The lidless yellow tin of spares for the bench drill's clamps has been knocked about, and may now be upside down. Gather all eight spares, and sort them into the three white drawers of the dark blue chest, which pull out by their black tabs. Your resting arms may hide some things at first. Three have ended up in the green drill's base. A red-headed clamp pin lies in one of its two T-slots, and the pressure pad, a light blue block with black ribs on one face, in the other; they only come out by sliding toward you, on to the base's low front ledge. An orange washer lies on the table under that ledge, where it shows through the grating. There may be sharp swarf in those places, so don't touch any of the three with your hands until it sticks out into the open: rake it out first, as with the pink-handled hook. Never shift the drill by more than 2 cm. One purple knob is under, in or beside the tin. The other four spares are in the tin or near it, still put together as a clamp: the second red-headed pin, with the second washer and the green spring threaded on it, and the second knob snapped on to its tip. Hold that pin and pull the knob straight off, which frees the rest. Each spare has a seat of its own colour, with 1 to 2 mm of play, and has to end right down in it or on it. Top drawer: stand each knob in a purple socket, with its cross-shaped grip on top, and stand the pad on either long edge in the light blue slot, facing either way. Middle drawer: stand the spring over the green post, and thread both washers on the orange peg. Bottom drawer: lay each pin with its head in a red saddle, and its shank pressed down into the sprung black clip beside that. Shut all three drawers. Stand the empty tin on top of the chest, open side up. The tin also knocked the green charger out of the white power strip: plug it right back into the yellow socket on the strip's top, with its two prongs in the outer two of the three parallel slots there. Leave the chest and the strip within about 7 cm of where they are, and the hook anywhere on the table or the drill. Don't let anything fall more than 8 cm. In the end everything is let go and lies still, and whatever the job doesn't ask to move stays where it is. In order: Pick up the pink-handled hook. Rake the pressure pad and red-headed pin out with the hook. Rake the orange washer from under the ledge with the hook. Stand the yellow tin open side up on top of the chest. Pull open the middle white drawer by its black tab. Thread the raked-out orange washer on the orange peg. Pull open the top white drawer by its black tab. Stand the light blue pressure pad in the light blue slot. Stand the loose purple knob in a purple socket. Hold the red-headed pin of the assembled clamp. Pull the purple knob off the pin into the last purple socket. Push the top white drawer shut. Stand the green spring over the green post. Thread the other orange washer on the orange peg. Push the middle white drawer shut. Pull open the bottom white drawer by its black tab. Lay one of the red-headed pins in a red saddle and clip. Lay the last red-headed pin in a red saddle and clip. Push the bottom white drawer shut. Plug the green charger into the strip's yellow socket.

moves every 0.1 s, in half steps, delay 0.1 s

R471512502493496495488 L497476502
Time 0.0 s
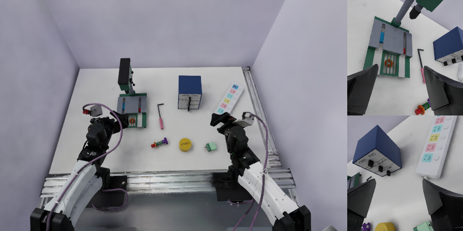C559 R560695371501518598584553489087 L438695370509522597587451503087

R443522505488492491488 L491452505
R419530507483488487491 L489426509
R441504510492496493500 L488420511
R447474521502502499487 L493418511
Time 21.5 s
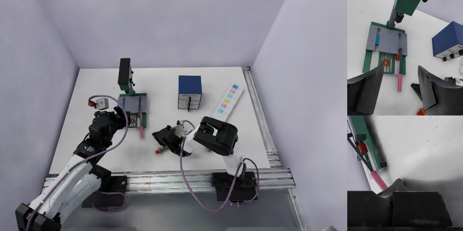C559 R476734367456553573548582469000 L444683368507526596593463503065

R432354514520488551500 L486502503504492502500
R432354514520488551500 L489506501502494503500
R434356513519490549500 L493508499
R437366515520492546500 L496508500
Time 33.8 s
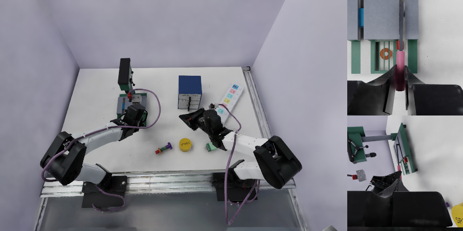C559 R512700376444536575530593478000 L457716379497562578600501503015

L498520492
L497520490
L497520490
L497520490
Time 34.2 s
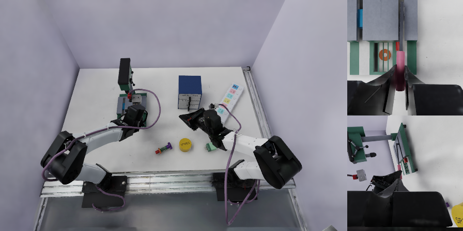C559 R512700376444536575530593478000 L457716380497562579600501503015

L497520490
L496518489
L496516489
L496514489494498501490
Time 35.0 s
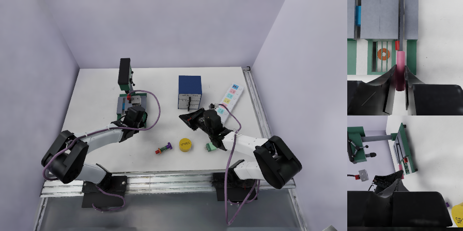C559 R512700376444536575530593478000 L457718379498561579600499504015

L496504493
L496504493
L496504493
L495502496
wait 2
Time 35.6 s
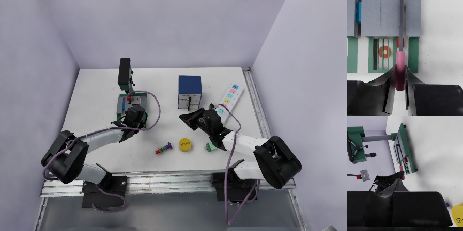C559 R512700376444536575530593478000 L456719378497563577600500504015

L502496503
L502494503
L502494503
L500494504
L500494504
L500494504
L502496496
L505498488
L503500482
L504500479
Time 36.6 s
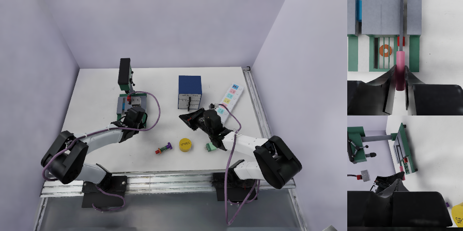C559 R512700376444536575530593478000 L456719377496563577600501504015

L504500479
L504500479
L503500477501496497490
L502502476
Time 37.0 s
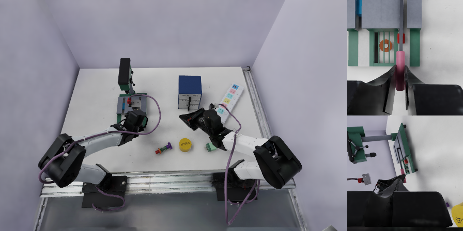C559 R512700376444536575530593478000 L456720373496563578600502503015

L503502473
L502500471
L502500471
L502500471
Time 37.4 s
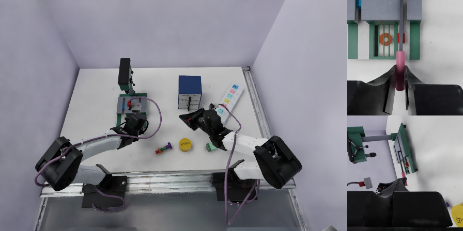C559 R512700376444536575530593478000 L456720369496563577600502504015

L501500481
L502498483
L503498485
L503498485
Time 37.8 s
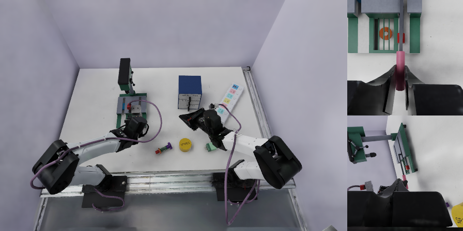C559 R512700376444536575530593478000 L457720366496563577600502504015

L503498482
L504496484501498495490
L504496484
L506496490
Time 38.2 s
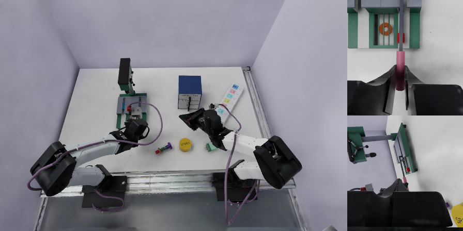C559 R512700376444536575530593478000 L457720363496563577600502503015

L504496495
L504498500
L504498502
L504498502
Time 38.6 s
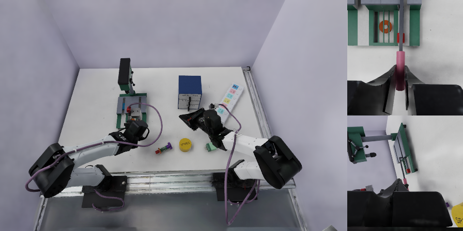C559 R512700376444536575530593478000 L457720362496563577600501504015

L504496502
L504496502
L504498502
L504496502
L504496502
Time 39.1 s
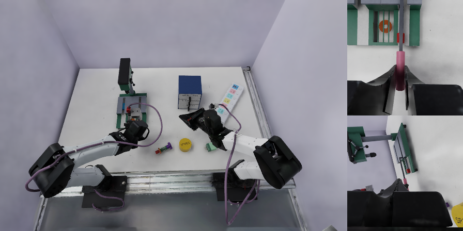C559 R512700376444536575530593478000 L457720362496563577600501505015

L504496502
L504496502
L502496503
L495488503497500502490
L489480504491498505490
L497448506493504504490
L508418509495508503490
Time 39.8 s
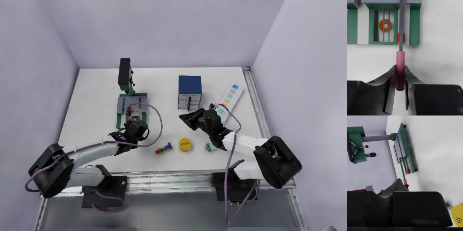C559 R512700376444536575530593478000 L457719362496565576600502504015

L489420534502510499490
L472440555507514496490
L457472557504514500490
L452490557504512500490
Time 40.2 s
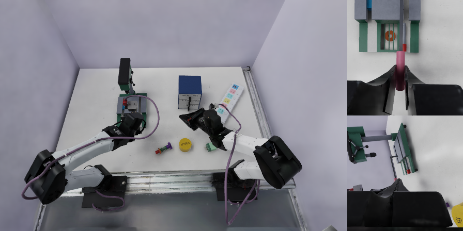C559 R512700376444536575530593478000 L452709368496563577600500506015

L457498554504514500490
L452504553504510500490
L467500544506510499490
L476502539503510498490
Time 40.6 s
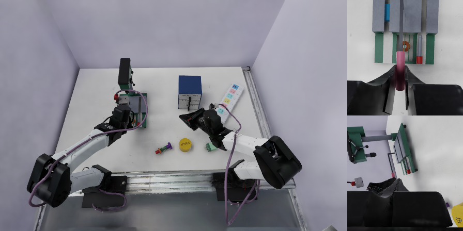C559 R512700376444536575530593478000 L442710374494563578600501507015

L482504533503510498490
L478504533503508498490
L478502531503506498490
L485502529503508498490
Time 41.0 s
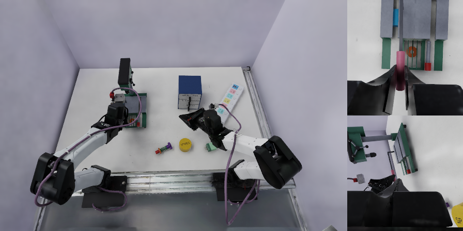C559 R512700376444536575530593478000 L438712377494563577600501507015

L490500527503508498490
L492500526503506498490
L491498524503506498490
L491496524503506498490
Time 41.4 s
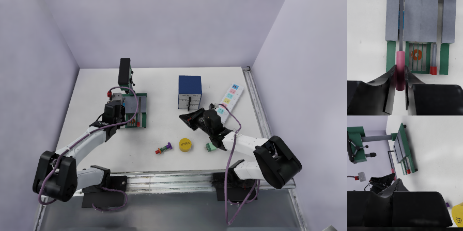C559 R512700376444536575530593478000 L435713378494564577600501508015

L491496524503506498490
L494494522503506498490
L500492521505506497490
L505490520506506499490
